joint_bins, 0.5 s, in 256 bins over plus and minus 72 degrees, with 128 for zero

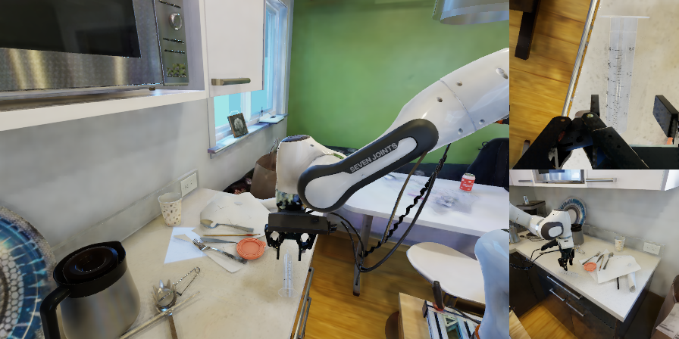R joints 22 -6 -24 -134 -3 129 70, 490 -17 70, -1 0 -100, 94 33 -1, 56. Camera 335 548 554, 40 -85 -36, -90 -43 1

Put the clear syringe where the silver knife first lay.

128 133 127 124 131 137 127 163
